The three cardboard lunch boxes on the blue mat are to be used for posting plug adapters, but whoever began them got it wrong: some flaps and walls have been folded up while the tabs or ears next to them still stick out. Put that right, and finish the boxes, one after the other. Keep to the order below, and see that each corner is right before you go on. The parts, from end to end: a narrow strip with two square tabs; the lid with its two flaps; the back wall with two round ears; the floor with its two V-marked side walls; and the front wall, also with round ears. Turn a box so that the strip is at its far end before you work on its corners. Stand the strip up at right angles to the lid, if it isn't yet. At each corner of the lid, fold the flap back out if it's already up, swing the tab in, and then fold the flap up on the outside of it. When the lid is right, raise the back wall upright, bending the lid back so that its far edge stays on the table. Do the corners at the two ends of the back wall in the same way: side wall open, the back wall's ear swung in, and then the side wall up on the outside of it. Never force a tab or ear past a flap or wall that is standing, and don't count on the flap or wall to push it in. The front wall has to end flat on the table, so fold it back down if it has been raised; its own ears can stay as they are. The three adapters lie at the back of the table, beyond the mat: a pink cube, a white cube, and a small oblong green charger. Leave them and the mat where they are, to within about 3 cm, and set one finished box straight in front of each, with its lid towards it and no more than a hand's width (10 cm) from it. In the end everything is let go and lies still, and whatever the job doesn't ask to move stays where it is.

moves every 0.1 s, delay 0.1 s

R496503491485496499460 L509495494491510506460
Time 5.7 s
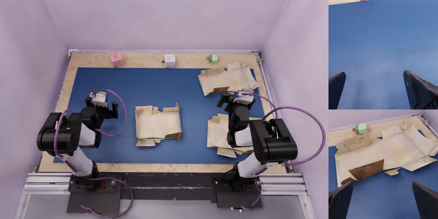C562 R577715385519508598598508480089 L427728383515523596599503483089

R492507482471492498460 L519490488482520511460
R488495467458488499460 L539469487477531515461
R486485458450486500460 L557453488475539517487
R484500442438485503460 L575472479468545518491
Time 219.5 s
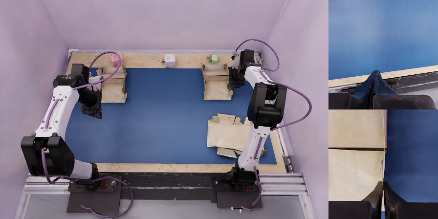C562 R582735412494588547600507500002 L428705351517597519599483499000

hold
hold
R500500500500501500536
R500500501500501500536
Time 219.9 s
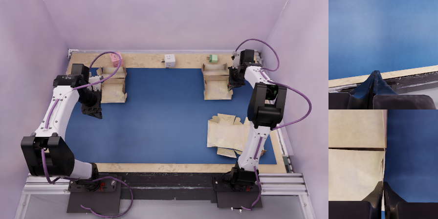C562 R582735412494588547600507500005 L428705351517597519599483499000

R500499500500500500529
hold
hold
hold
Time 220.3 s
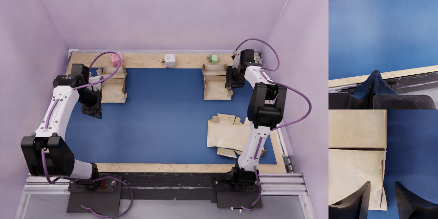C562 R582735412494588548600507499036 L428705351517597519599483499000

hold
R499494493498500500500
R499487486496500500500
R499472483496500500500
R500457483
R501447483
R501442481500500500500
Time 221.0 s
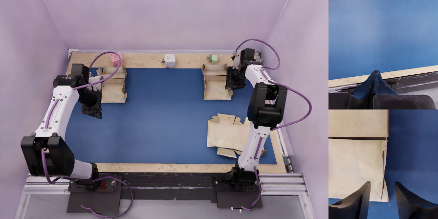C562 R582732409494590543600508499036 L428705351517597519599483499000

R503442473498513502500
R505444465494526505500
R509448445491539506500
R513449429490546507500
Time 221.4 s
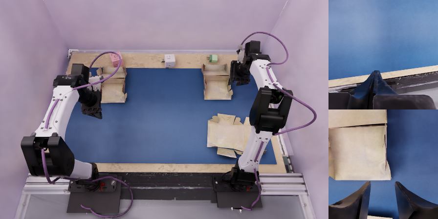C562 R582719405495590543599508493036 L428705351517597519599483499000

R517456413490551506500
R518469401488553506500
R518487395486553506500
R516499396486553506500
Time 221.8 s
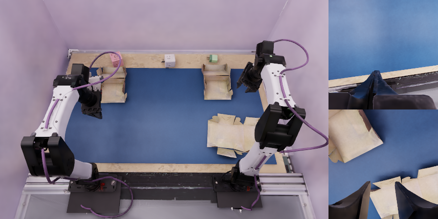C562 R586703383509593536584513447036 L428705351517597519599483499000

R516510397487552505500
R516514399488552503500
R516521402489551502500
R515527405490550500500
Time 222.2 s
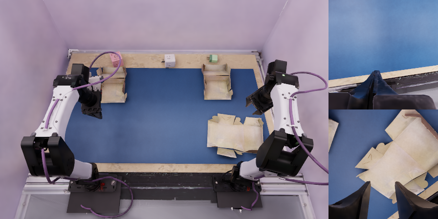C562 R591703356518596521548510413036 L428705351517597519599483499000

R513537414490546500500
R511542423491542499500
R506540441491533499500
R502537455491525499500
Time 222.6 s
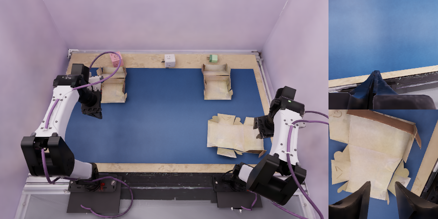C562 R595712332523597506506504400036 L428705351517597519599483499000

R501524473494515499500
R501515483495509499500
R502508487497506499500
R501507488497504499500
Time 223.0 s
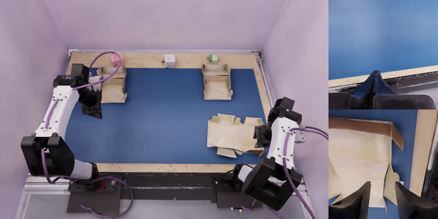C562 R596718326524597499492501400036 L428705351517597519599483499000

R500507487496503499500
R499507487496503499500
R498506488496502500500
R499504491497502500500
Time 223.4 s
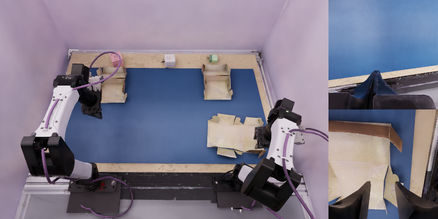C562 R596719325525597498490500400036 L428705351517597519599483499000

R499502493
R499501495
R498501497
R499500498
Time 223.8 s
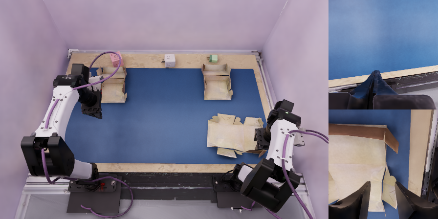C562 R596720323525597496489499401036 L428705351517597519599483499000

R499500499
hold
hold
hold
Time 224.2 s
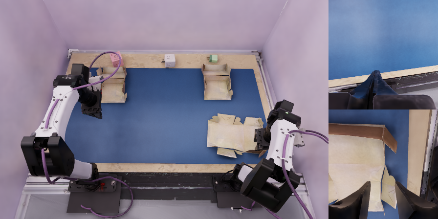C562 R596720323525597496488498401036 L428705351517597519599483499000

hold
R506506504502499499500
R512512507504498498500
R513524504503498498500
R513531504503498498500
R510533504502497499500
R508532504502498500500
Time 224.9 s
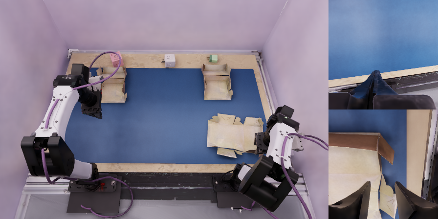C562 R598727320525597494487498401036 L428705351517597519599483499000

R507525505502498500500
R505520505502498500500
R504511507502497500500
R503506508502497500500
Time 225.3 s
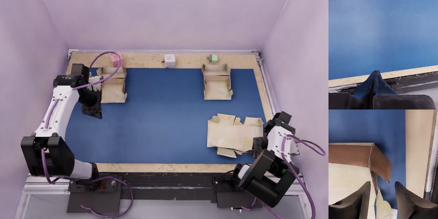C562 R599735319524597493486496401036 L428705351517597519599483499000

R503502507502498500500
R502501506502498500500
R501501505
R501501505
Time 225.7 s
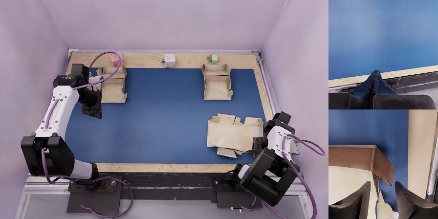C562 R599736320524597493487496401036 L428705351517597519599483499000

R500501505
R500501504
R499501503
R499500502
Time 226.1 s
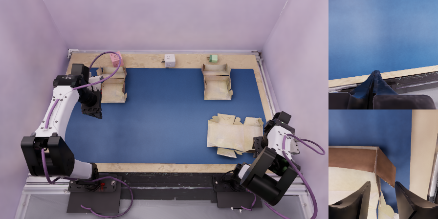C562 R600736320525597494488497401036 L428705351517597519599483499000

R498500501
hold
hold
R499500500500500500463
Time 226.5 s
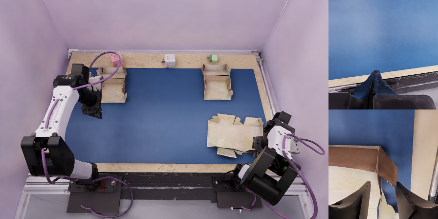C562 R600736321524597495488498401036 L428705351517597519599483499000

R500500500500500500463
R500500500500500500477
hold
hold
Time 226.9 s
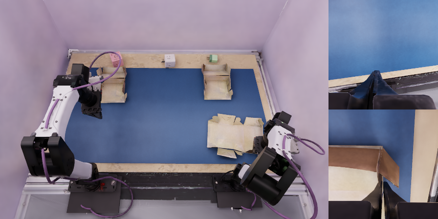C562 R600736321524597495488498401002 L428705351517597519599483499000

hold
R491495507501491500499
R483490515501482499499
R469491529502470499499
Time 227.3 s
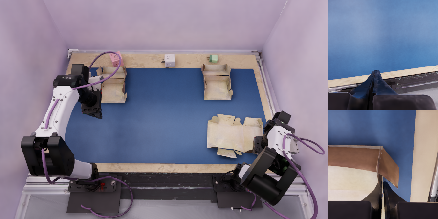C562 R599736321524597496491498400002 L428705351517597519599483499000

R460493541503463498499
R452494546503460499499
R449493550504459499499
R446492552504460499499
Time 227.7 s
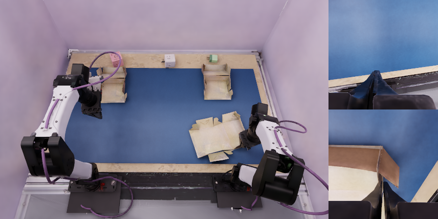C562 R585736330524597505531497405002 L428705351517597519599483499000

R442493552505461500499
R438493550504462501499
R435493547504463502499
R433494546504464502499
